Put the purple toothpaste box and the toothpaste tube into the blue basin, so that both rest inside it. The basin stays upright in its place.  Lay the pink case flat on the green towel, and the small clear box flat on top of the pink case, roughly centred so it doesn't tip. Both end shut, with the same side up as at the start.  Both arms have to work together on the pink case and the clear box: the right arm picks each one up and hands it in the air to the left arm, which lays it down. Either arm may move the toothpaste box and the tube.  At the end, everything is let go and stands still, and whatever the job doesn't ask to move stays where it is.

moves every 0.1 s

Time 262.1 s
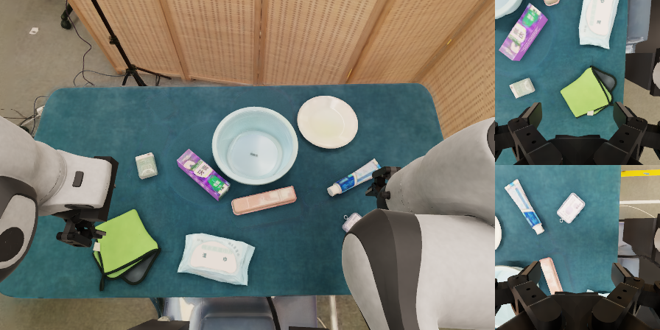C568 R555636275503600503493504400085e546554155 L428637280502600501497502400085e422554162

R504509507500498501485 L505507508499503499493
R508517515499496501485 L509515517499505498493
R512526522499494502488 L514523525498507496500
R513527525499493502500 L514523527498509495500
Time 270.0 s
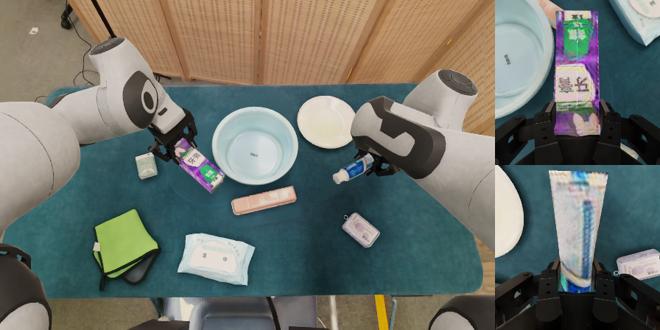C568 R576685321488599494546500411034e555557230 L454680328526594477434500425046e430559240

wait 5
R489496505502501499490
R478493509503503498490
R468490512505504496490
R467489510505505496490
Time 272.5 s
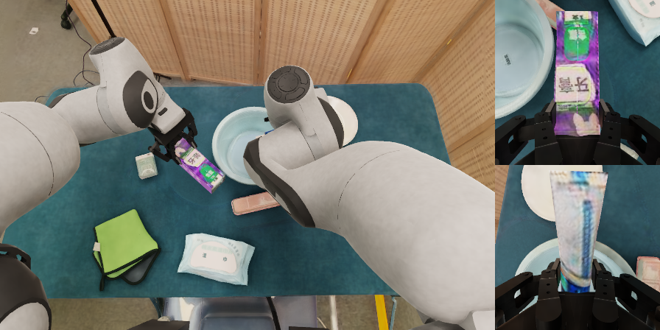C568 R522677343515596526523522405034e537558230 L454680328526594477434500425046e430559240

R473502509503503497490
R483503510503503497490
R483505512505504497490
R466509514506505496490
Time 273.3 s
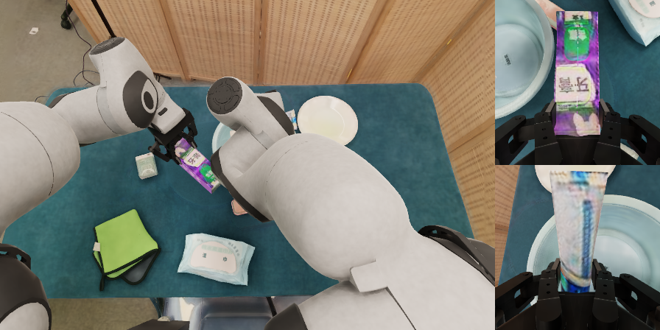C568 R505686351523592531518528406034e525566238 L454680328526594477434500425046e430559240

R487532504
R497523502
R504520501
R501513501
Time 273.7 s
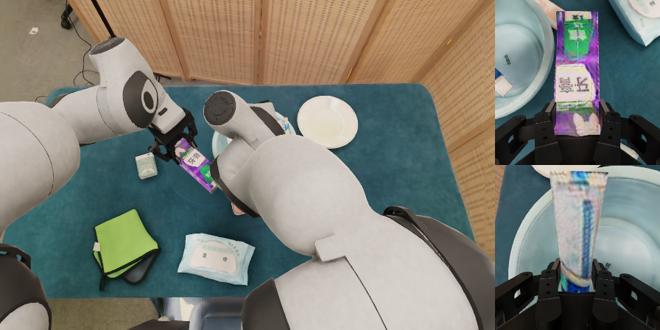C568 R503696351523592531518528406034e522572243 L454680328526594477434500425046e430559240

R499511500
R500509501
R501511500
R500511501
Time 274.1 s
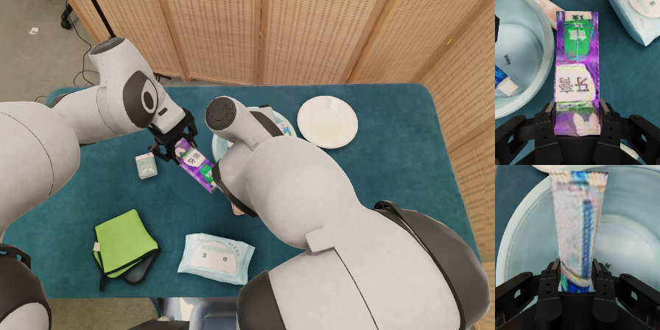C568 R503700351523592531518528406034e521574245 L454680328526594477434500425046e430559240

R500507501
R500506501
R501507500
R500508500
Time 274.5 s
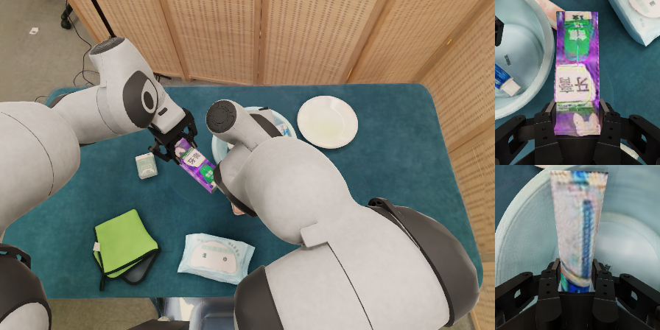C568 R503703351523592531518528406034e520576246 L454680328526594477434500425046e430559240

R500505500
hold
hold
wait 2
R500501500501500500522
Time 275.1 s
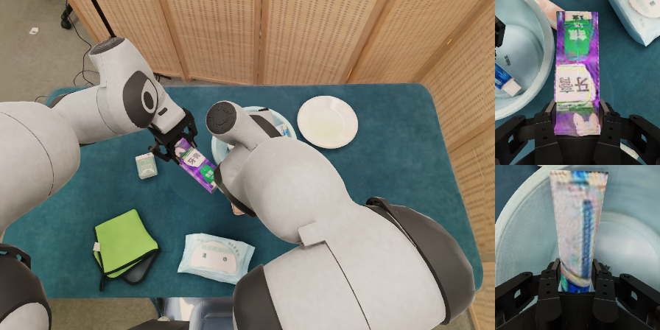C568 R503704351523592532518528406034e520576246 L454680328526594477434500425046e430559240

R500500500501500500522
R500500500500500500522
R500499500500500500514
R500497500500500500505
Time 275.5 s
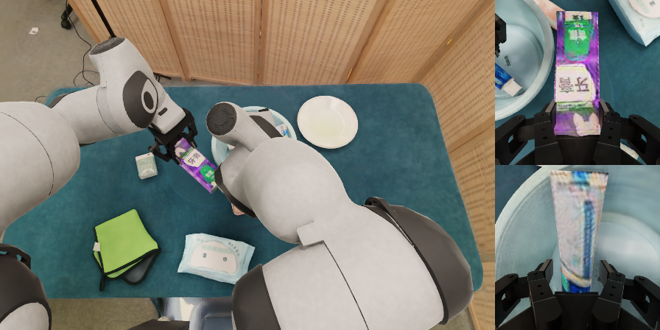C568 R503704352523592532518529406056e520576246 L454680328526594477434500425046e430559240

R499497499
R500485499
R500474499
R501464498497500505500
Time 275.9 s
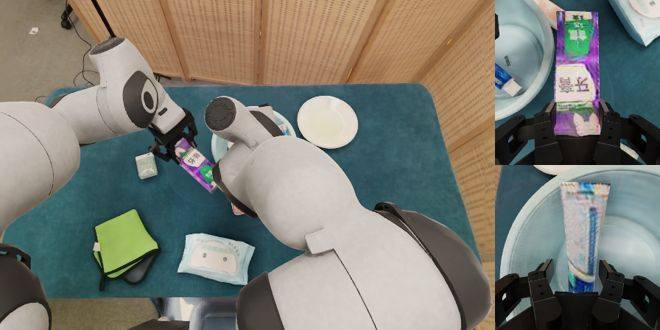C568 R502697352522592532517529406055e522573244 L454680328526594477434500425046e430559240

R501464496495499510500
R503474497495498509500
R509479489494497511513
R510482480493497514513
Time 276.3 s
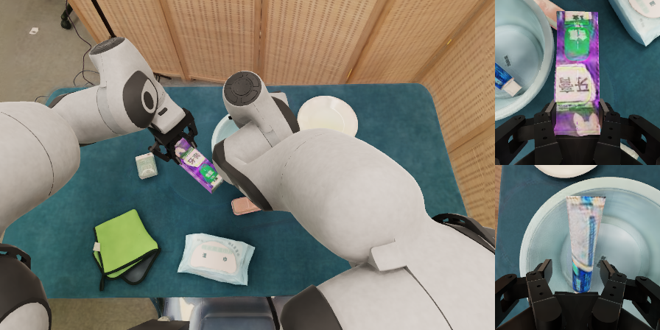C568 R504686349507596525516524404063e531566240 L454680328526594477434500425045e430559239

R512484484495497512509
R518489483495498511500 L506492501501496502490
R512499476493497514500 L512484503501491504490
R513498480495497512500 L511484502502493504490
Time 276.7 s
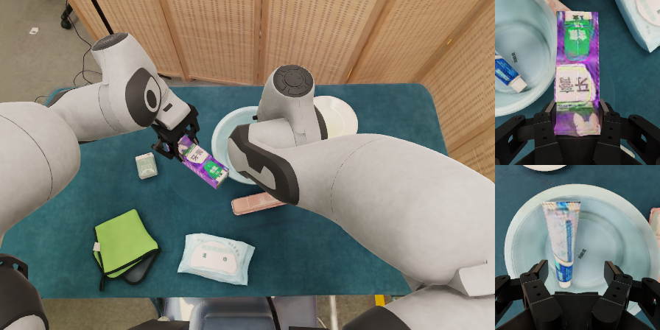C568 R511682341489598517515519403068e541560235 L457676329524595480439499420045e431558238

R520495482496498511500 L514486502502491505490
R513500477494497514500 L516488504502487506490
R512502480495497512500 L516488504502491505490
R521499482496498511500 L520489503502491505490
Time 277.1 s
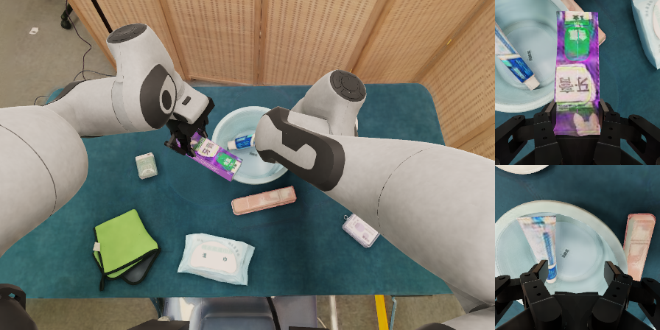C568 R518682334473596510516515402068e548557231 L464671330520597486452497412045e433556234

R515500477494497513500 L520494506502487506490
R512502479495498512500 L519496506502490505490
R520501482495498512500 L524497504502490505490
R515501478494497514500 L521500508502487505490
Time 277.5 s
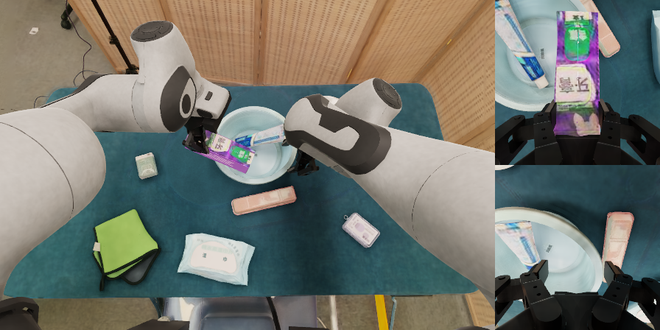C568 R524683325456590501517509402068e553556229 L472669333515599491468496405045e435556234

R513501481495498511500 L518500507502491505490
R521503482496498511500 L523501505502491505490
R514504478495497513500 L522500507502487506490
R514504482495498512500 L519500507502490505490
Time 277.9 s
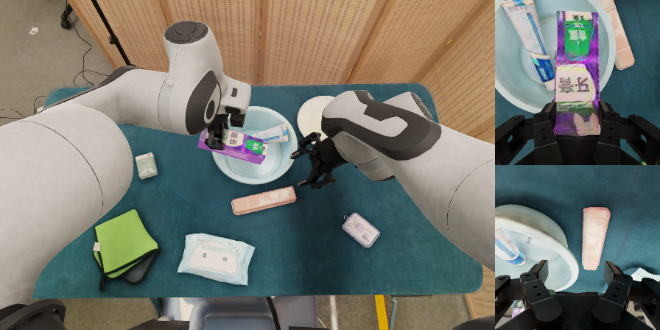C568 R531684316441581493519505402068e558557230 L482669335508600496483497401045e439557235

R518508487496499509500 L520501506501492504490
R507508489496498509500 L513501506501491504490
R507510487496498509500 L515499506502492504490
R513509491497499508500 L516499503502494504490
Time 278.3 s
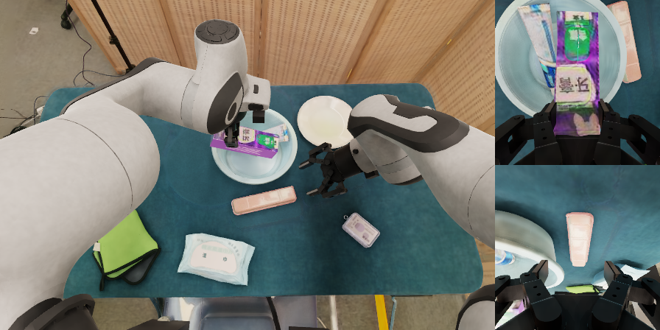C568 R535687311433573488520502402068e563560232 L488669337504600498494498400045e443559237

R506507496498499506500 L510500503501495503490
R500508499498499504500 L506501504500496502490
R499509500498499503500 L507500503500496502490
R501508500498499503500 L508500502501497502490
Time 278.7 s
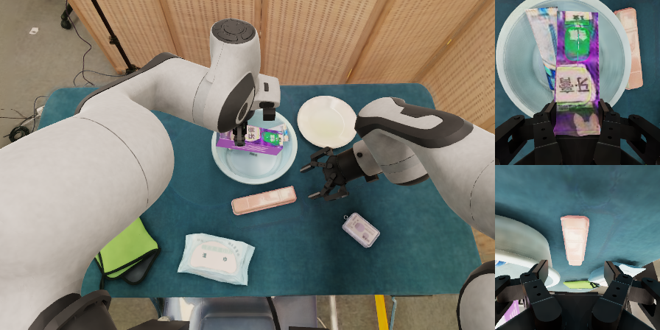C568 R537691310428568485521501402068e566563236 L491669338501600499501499400045e445561238

R502506500499499503500 L507500502501497502490
R502507499499499503500 L506500502501497501490
R501507499498499503500 L505500503501497501490
R501504500 L504500501
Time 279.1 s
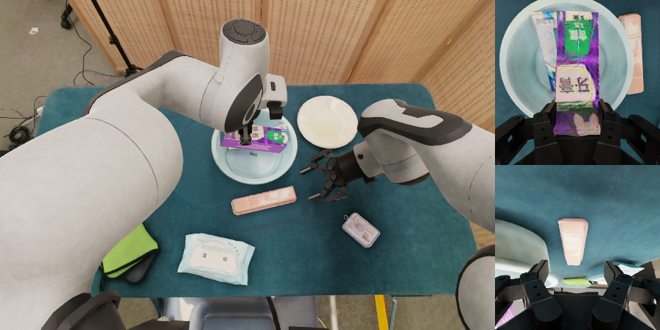C568 R537694309425564483522500403068e569566239 L494669338499600500506500400045e447561238

R501501501
hold
hold
hold
hold
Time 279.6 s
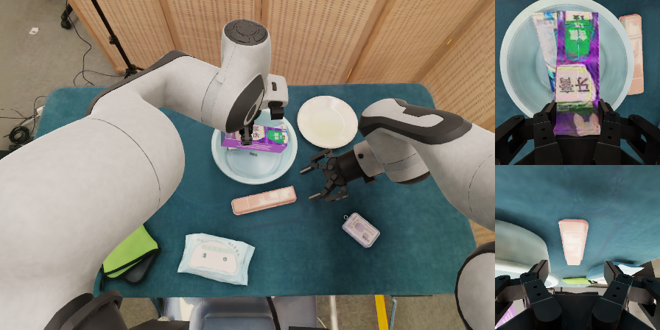C568 R537694310425564482523500403068e569566240 L494669338499600500506500400045e447562239

hold
hold
R497509500 L500511500
R494518500 L500523500
R489527500 L500536501
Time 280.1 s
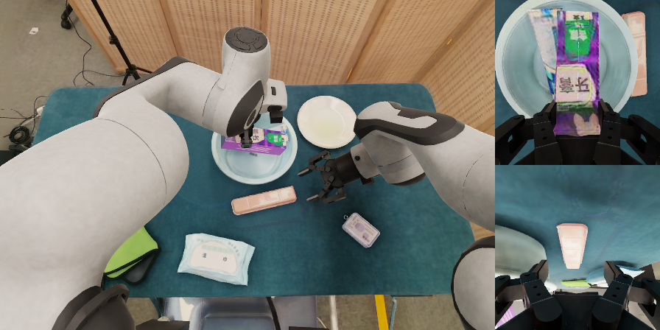C568 R536698309426564482523499403068e569568241 L494675338498600500506500400045e448563240

R487528500 L500538501
R490518502 L501525501
R489513501 L500521500
R486513500 L500523500
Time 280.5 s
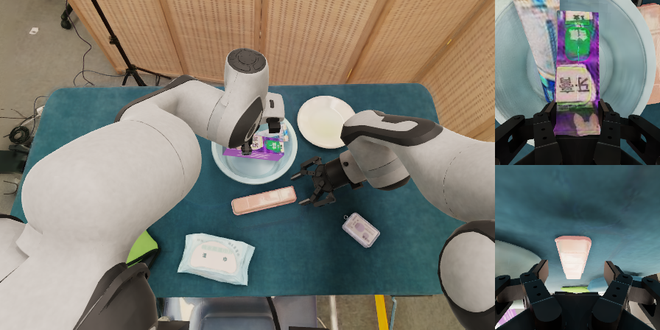C568 R531705309425564482523499403068e569572245 L494686339498600500506500400045e450567244

R483515498 L500528500
R485515498 L501526500
R491508500 L501515501
R494505501 L501508500
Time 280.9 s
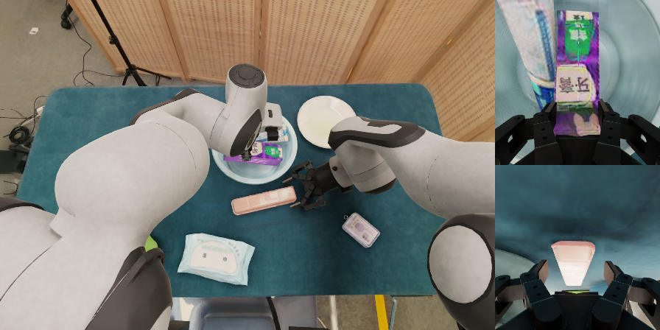C568 R526710308426564482523499403068e569574248 L494695339498600501506501400045e452570247

R496503501501501500460 L501505500499500500523
R497503501501501500460 L501503500499500500523
R499501501501500500460 L501502499499500500523
R500500501500500501460 L500501499500500500516
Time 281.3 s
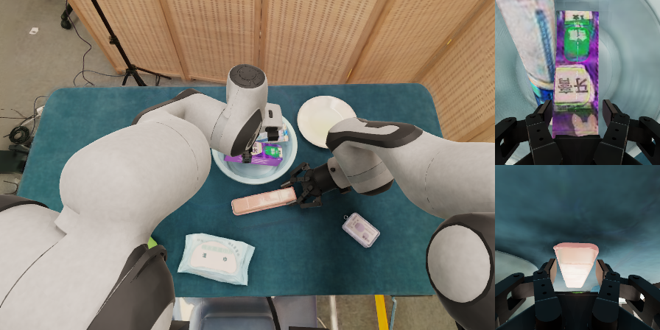C568 R525711308426565482523500403048e568574248 L494696339498600500506500400064e452571248

R500500501500500501460 L500500499500500500508
R500500501500500501460
R500500501500500500460
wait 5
R500494497 L500488500
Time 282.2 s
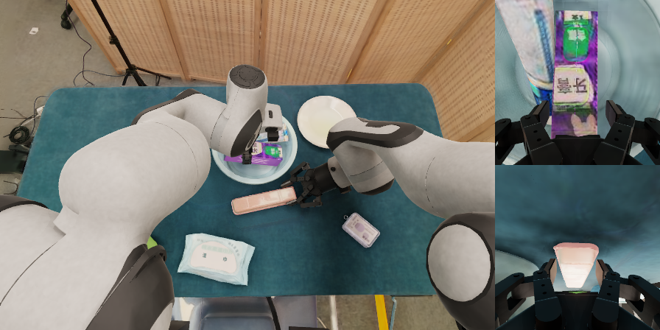C568 R525711308425564482523500403048e568574248 L494696339498600500506500400068e452570247

R501489494 L500477500
R502483490 L500465499500500499500
R503481489 L499463499499500498500
R502483490 L499468499
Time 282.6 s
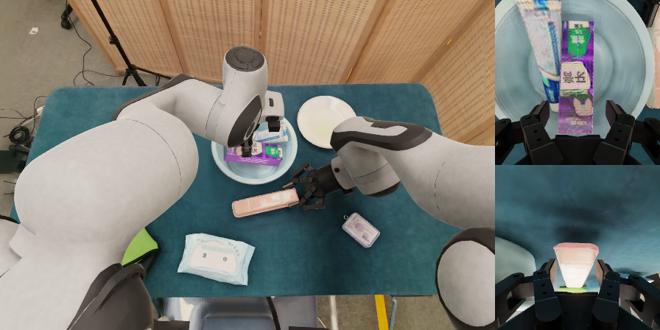C568 R526704305426564482523499403048e567569243 L494682339500600500506500400068e448565242

R500478489500502501490 L496464489499501495500
R500472486500503500490 L494458480500502492500
R498470484501504500490 L487469469500502491500
R497474486501505500490 L483486466500501493500
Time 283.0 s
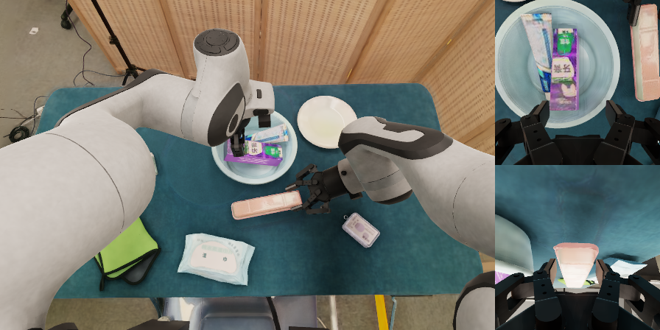C568 R526694300425564485519500402048e564561234 L490668331509600500504500400068e441556232

R494480488500505501490 L487501466500501494500
R498489493500503500490 L494500480501501496500
R494488494500503500490 L492495480500501496500
R488486492500505500490 L489497476500501495500
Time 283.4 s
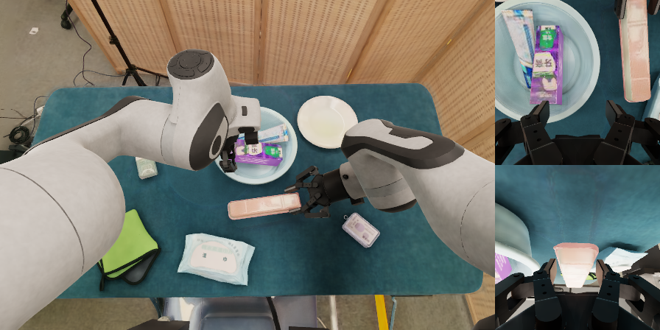C568 R524688297424564489514499401048e561556228 L486667321515599500503500400068e436552223

R484483488500505500490 L485500465500501493500
R491488492501503499490 L490498477501500495500
R490491495501503500490 L492497479500501495500
R487493494500505501490 L492498477500501495500
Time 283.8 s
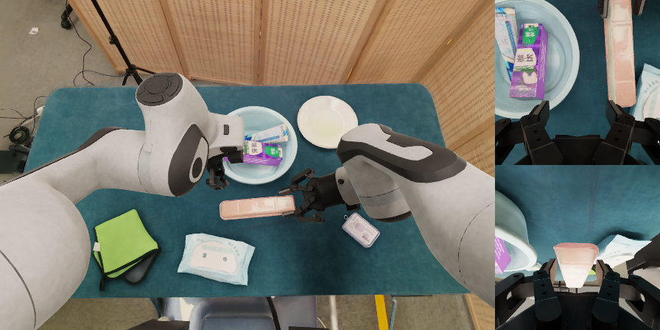C568 R519683294423564493509499400048e556553221 L481667311521598500502500400068e431548214

R482489489500505500490 L486499465500501493500
R488491493501503499490 L489497477501500496500
R490493496501502500490 L493498482500501496500
R492496497500503501490 L494499484500501496500
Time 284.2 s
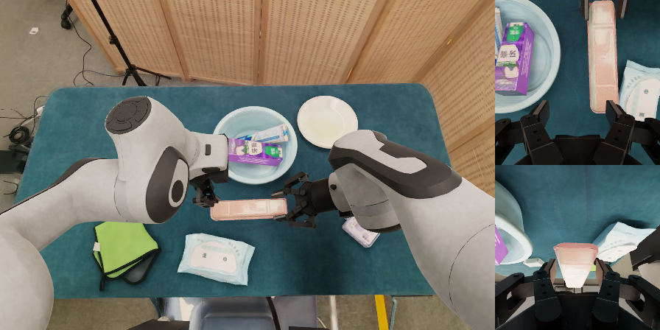C568 R514680291423564496505500400048e552550215 L477666301527596500501500400068e427547204

R491495495 L491499477499501495500
R491494496501502499490 L491497480500500496500
R494496498 L496498489
R495498497500502500490 L498499492500501498500
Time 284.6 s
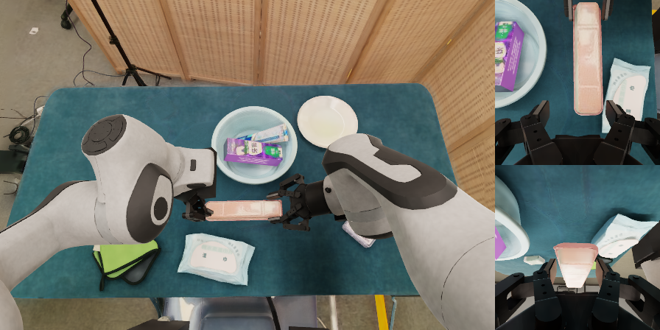C568 R511678290423564498503500400048e550549212 L474666294531595500501500400068e423546197

R496498497 L498499492
R497497498 L498498492500500497500
R496497498500501500490 L498498492
R496498498 L498499493
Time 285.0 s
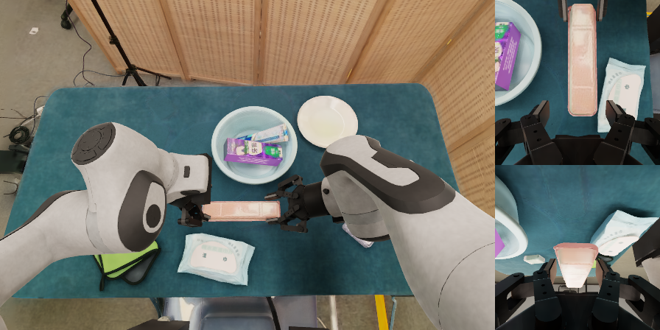C568 R509678289423564498502499400048e549549211 L472666291533595500501500400068e422546194

R496498498501502500490 L498499493500501498500
R497498498 L499499494
R499498499 L500499497
L501499499
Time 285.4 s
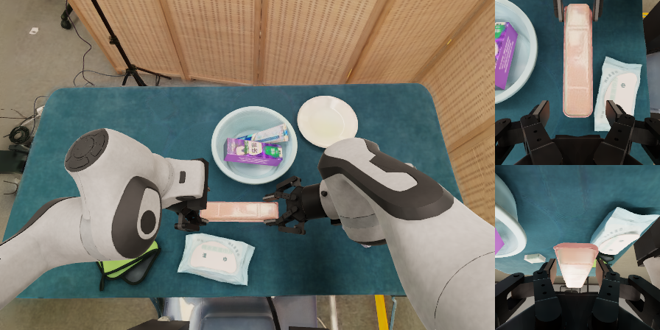C568 R508677288423564500500500400048e548548209 L471666289534594500500500400068e421546192

L502499500
hold
hold
hold
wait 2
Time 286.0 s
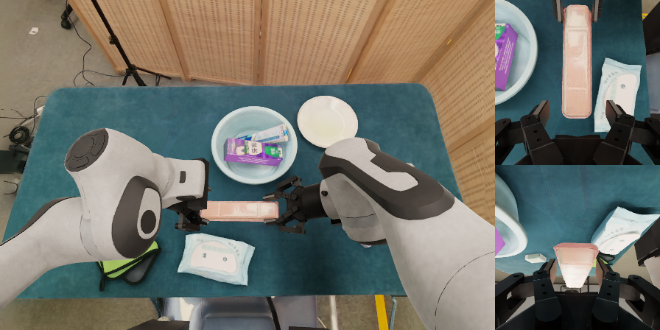C568 R508677289423564500500500400048e548548209 L472665289534594500500500400068e421546192

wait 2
L508506500
L516511500
L521519501
L519521503
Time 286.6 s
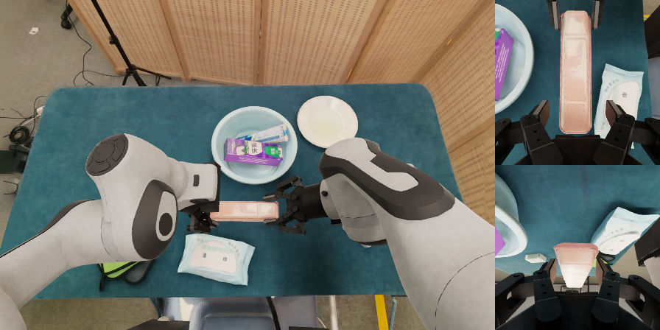C568 R508677289423564500500500400048e548548209 L478670288534594500500500400068e423546197

L513519502
L509516502
L506512501
L504510501
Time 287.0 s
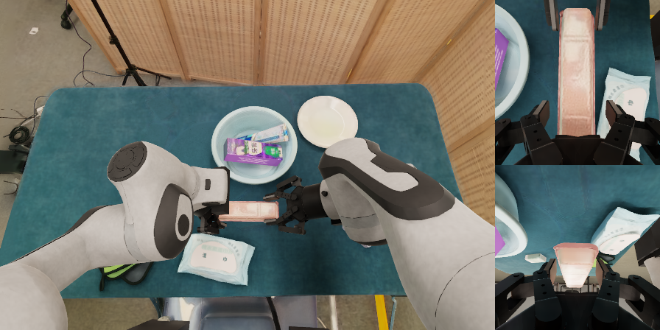C568 R508677289423564500500500400048e548548209 L481676289534594500500500400068e427546203

L502505501501500500460
L501502501501500500460
L500501501500500500460
L500501500500500500460
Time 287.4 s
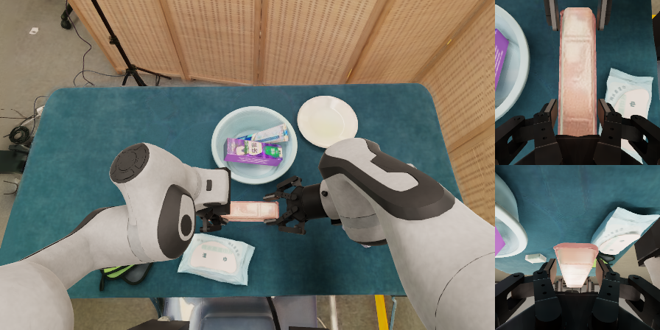C568 R508677289423564500500500400048e548548209 L481677289534594500500500400048e427546204

L500501500500500500460
L500501500500500500460
L500501500500500500460
hold
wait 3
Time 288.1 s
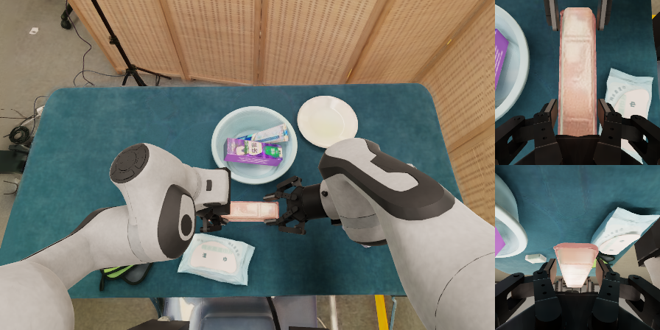C568 R508677289423564500500500400048e548548209 L481677289535594500500500400048e427546204

R499500500500500500537
R499499500500500500537
R499499500499500500537
R501500500499500500530
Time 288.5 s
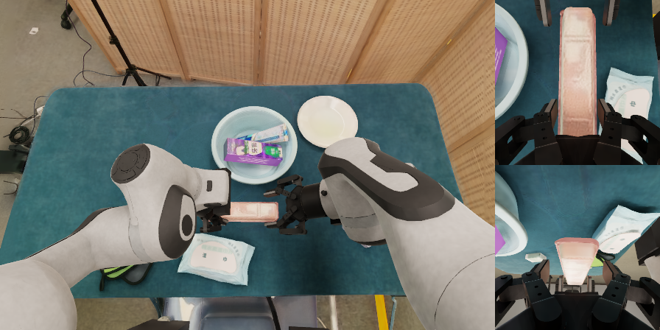C568 R508676289423564500500500400070e548548208 L481678289534594500500500400048e428547204

R501501499500500500520 L500497500
R501500500500500500510 L500498500
R507496500
R513492500
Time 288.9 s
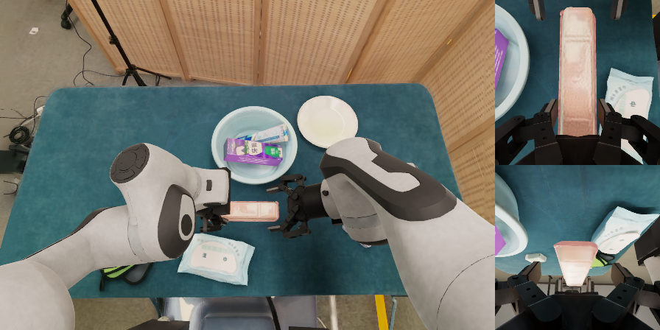C568 R509676289423564500500500400085e548548208 L481677289534594500500500400048e427546204

R523487499 L489502498
R527487498 L477504497
R529492497499503498500 L466505495
R528496497498506496500 L464505494500501500490
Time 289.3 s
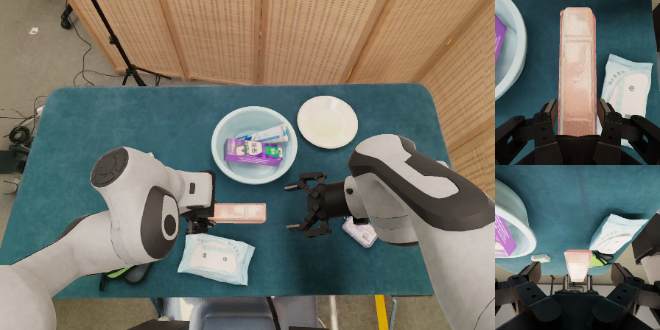C568 R521672288424565502496499400085e548547204 L472679288535594500500500400048e425546202

R524498496498506495500 L469505495
R523500496498506495500 L468506495500503500490
R524503496498506496500 L467506495500503500490
R526505495498507495500 L464506495500503500490
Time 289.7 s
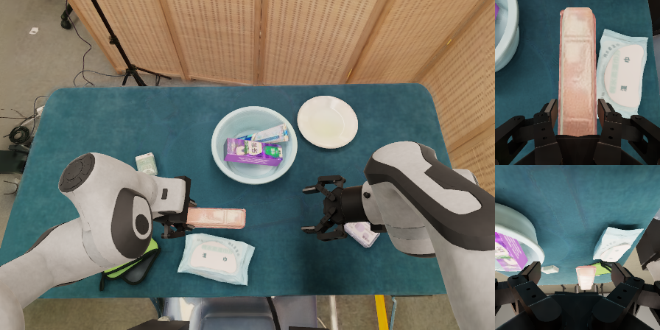C568 R531672287429570507487497401085e547547200 L458682286534594499497500400048e422546200

R515502496499504497500 L478503497
R514502497499504497500 L480503497500502500490
R517504496498506496500 L475504496500503501490
R527507495498508494500 L462506494500503500490
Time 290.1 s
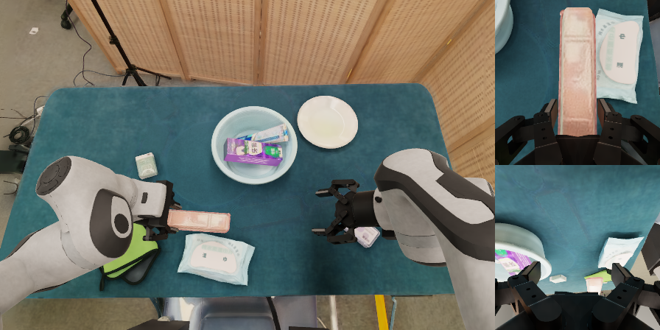C568 R538674286434574511478496402085e547546198 L448684284534594498493501400048e420546199

R515503495499504497500 L475503496
R513504496499504497500 L480503497500502500490
R518506497499506496500 L475505497500503501490
R527508495498508495500 L462507495499503500490
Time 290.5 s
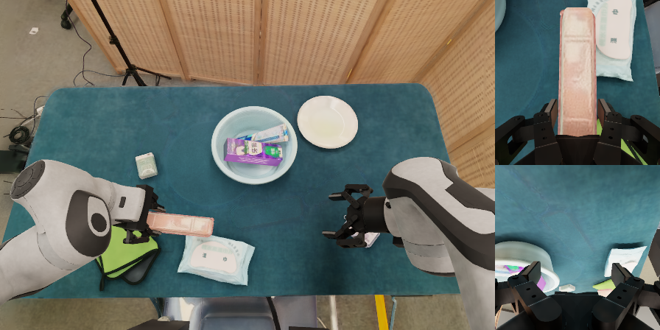C568 R546676284439578516470495405085e547546197 L437685283534594497490501400048e419546199

R515504495499504497500 L475504496
R514504497499504497500 L480504498500502500490
R518506497498506496500 L475506498500503501490
R526508495498507495500 L461508495
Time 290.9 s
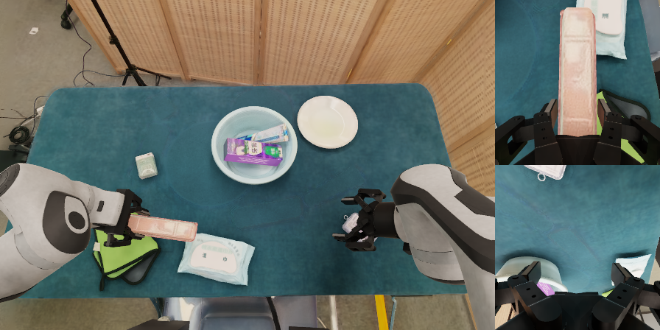C568 R553679283444581519462495408085e547546196 L426687281534594496487500401048e417546200

R515504496499504497500 L474504497
R514504497499504497500 L480503499500503500490
R518506496498506496500 L475506498500504500490
R526508494498508494500 L461508495499503500490
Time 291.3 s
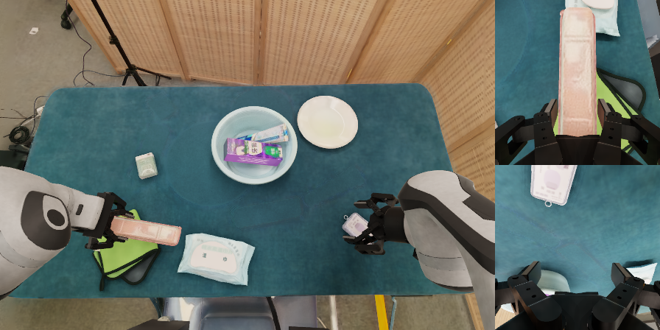C568 R561681282450584521454495411085e548546196 L415689280534594495484501401048e416547203

R515505496499504497500 L474504497
R515505497499504497500 L480505498500502501490
R521507497498506496500 L476509498500503501490
R526509495498507495500 L467511495
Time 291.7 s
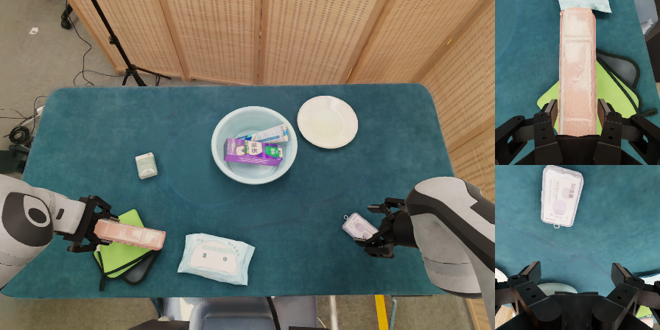C568 R569684280457587524447497415085e549546197 L404692278534594494481500402048e415547208

R525512495497508495500 L473516497499502500490
R525512496498508494500 L485520500
R522511496498506495500 L490522500
R516510496498505497500 L494518501
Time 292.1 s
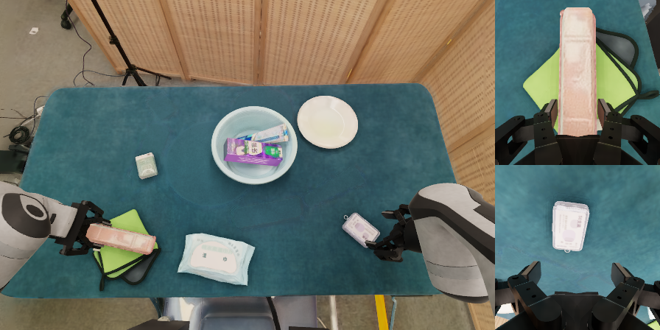C568 R578688278465590525438498421085e551547200 L398700277533594493480499402048e416549218

R512510498499505497500 L498511502
R511510499499504497500 L499511501
R508509499499504498500 L499511501
R505505500 L499507502
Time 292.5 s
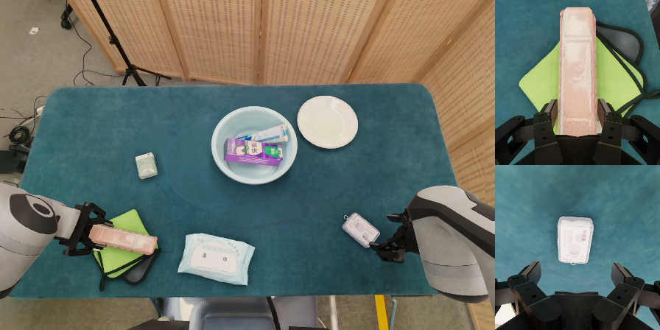C568 R582692277469592525434499425085e554547202 L397703277534594493480500402048e416551223

R503505500500502499500 L499505502
R501506500 L499504501
R501508501500502498500 L499506501
R500508501 L499506501
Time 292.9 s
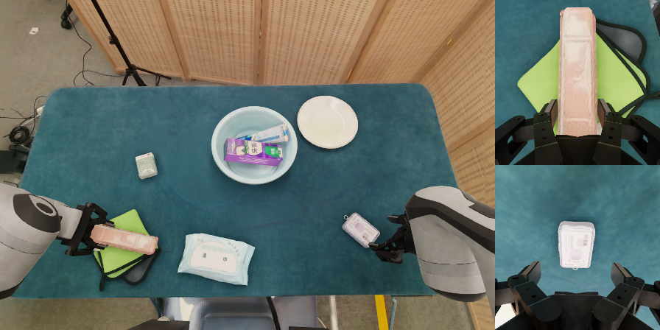C568 R583694277471592526432499426085e555548204 L398705277534594493480500402048e417552225

R500507501500501498500 L498506501
R500504500 L499503501
hold
hold
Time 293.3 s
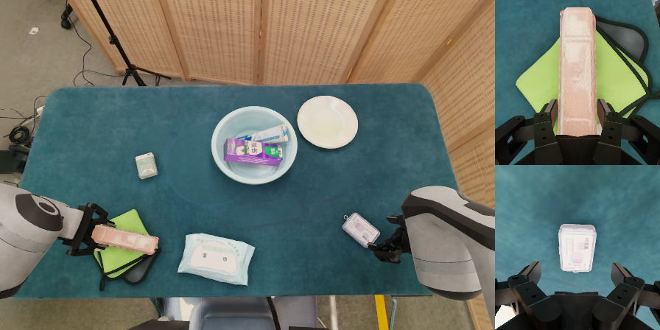C568 R583695277473593526432500427085e556548206 L398706277534594493480500402048e417552226

hold
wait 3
R500511500 L499500500500501500527
R499522500 L499500500500501500527
R500532500499501500500 L500500500500500500527
